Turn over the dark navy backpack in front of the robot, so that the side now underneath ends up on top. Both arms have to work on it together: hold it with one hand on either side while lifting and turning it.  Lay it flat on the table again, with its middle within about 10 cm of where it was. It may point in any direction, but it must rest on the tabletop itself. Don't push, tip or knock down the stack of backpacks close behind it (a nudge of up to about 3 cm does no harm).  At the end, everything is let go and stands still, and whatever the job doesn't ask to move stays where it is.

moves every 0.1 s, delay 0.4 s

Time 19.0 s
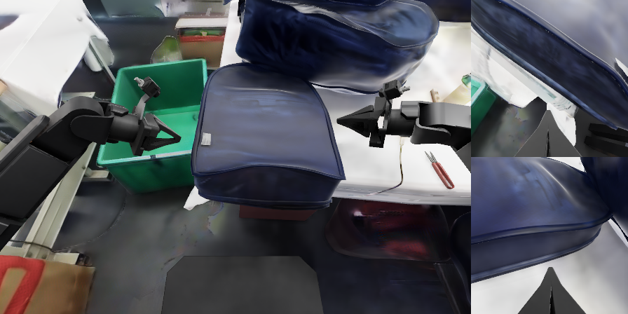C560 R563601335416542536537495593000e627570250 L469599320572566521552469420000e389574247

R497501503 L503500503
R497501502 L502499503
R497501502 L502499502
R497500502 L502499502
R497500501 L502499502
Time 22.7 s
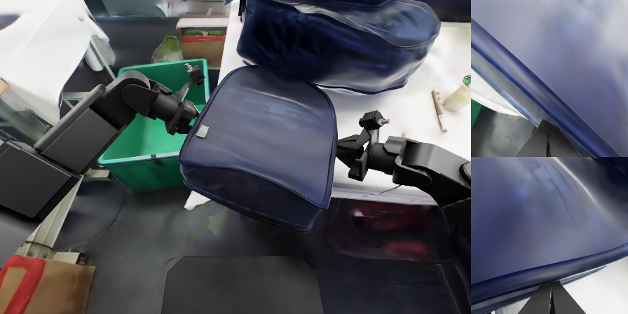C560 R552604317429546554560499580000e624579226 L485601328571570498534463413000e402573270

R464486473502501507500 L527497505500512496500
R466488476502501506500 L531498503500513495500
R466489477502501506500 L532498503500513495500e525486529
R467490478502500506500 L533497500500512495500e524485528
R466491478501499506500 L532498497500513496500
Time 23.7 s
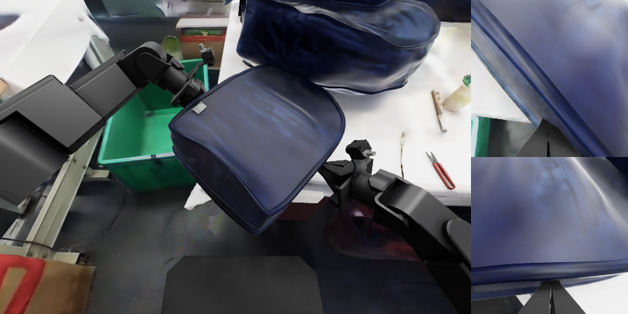C560 R544605307444545570577496563000e614587208 L487601343569570480510463408000e413559292

R502493478500496502500 L508497503500504497500
R511492480 L499495508501503498500
R518494484 L491495514
R517495486 L486498515e505483510
R510495489 L488502509e503485508
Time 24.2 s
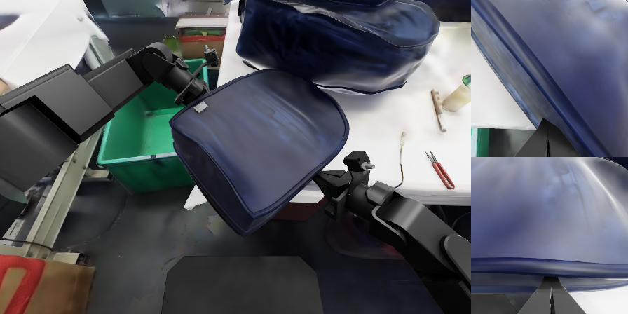C560 R541604300439541568575501566000e613586202 L489603344569567474501462407000e418555297

R508493491 L489502506
R508492492 L490499506
R509493492 L490499507
R507493491 L493498506
R507493492 L495498505
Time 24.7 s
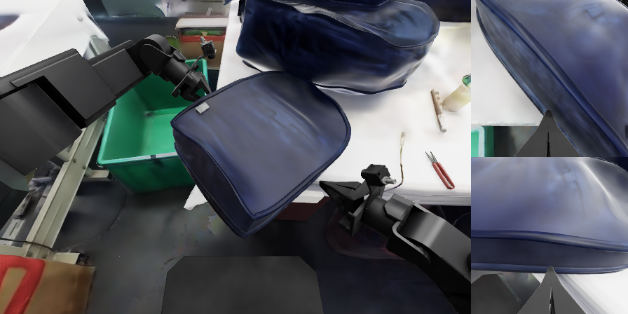C560 R546603295439541568575502566000e617580197 L486600348570566473499463407000e421550301

R507492492 L495499505
R506494494 L495499504
R503495495 L497500502e502492504
R501495496 Le501494503
R501495497 L495502500
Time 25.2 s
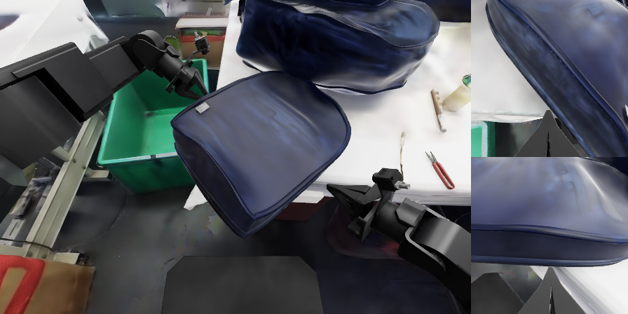C560 R549602293440541568575501566000e619577194 L483599351570566474500463407000e422548302

R501495497 L496502500
R501495497 L495501501
R501497498 L496502500
R501498499 L498502500
hold
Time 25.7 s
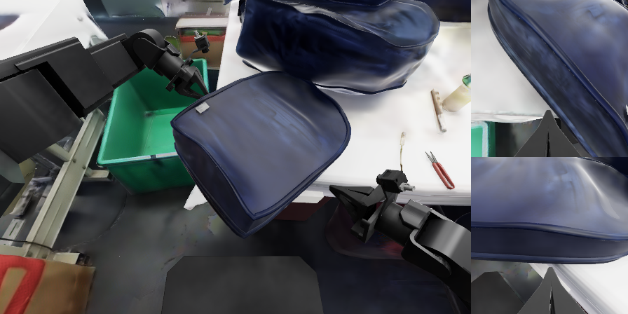C560 R550601292439541568575501566000e620576194 L483599351570567473500463407000e423546304

hold
hold
hold
R510499502501498500500 L485497498498497498540
R520498505502495500500 L471494496496494495540
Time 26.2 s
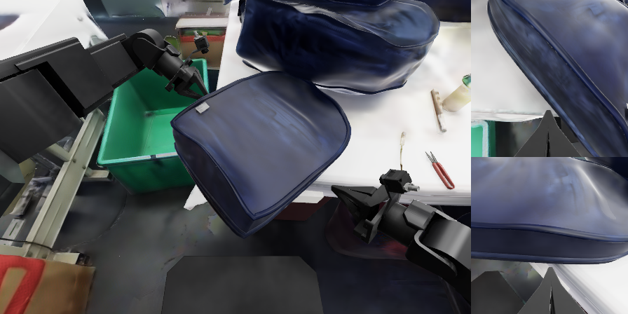C560 R550601291439541568575500567000e622574194 L483599351570567473500463407000e422545303

R523502506501497497500 L469495497497494496540
R527507510500497496500 L470498493497494497540
R525504511501495499500 L474495487496494494540
R534506517501495497500 L468496482495493493536
R527505516501498498500 L475500487496495496519
R525506518501498498500 L479501484496494496507
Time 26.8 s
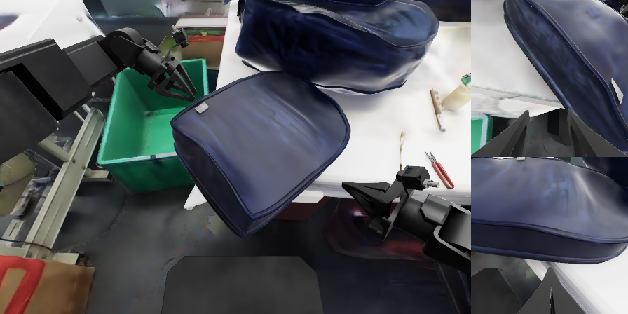C560 R555598292433537564569500573000e628568197 L472595352576561479507460408057e414544299

R524504519502494499500 L481497480495492492500
R529504524502495497500 L475499474495493492500
R530508527502495497500 L473499474494491492500
R525509526502493499500 L479496472494490490500
R524510525501496498500 L486498474496494493500
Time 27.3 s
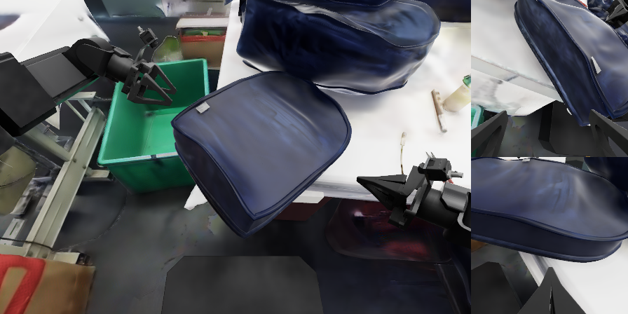C560 R565597297426536557559496580000e634562205 L459594345584553485514453413091e401545290

R524510529501496498500 L488500470495493493500
R520512531502492498500 L492498468494489490500
R518508528502497498500 L493502470495494494500
R515508530501498499500 L497505469495495494500
R508513528501492500500 L503501469495490490500
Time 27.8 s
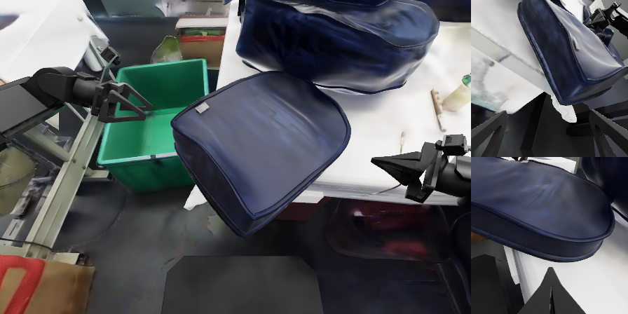C560 R574598307418534547547491588000e638559218 L448593336592540498523444421091e387546274

R509510544504493500500 L509506458493490490500e482506457
R503510543503492501500 L512508457492489490500e485505459
R495512538502491502500 L524502464493489488500
R491511537502492502500 L530502466493491490500
R492509523500495501500 L523500476496496493500
